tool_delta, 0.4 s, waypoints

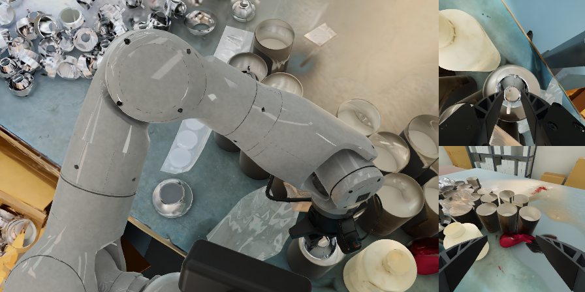R 487 743 89, 0 58 81, 100 -1 1, 89. L 199 833 202, 7 98 -17, -92 0 -38, 36. Camera 989, 0 90 44, 100 0 0

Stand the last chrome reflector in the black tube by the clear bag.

L498500513500500500495
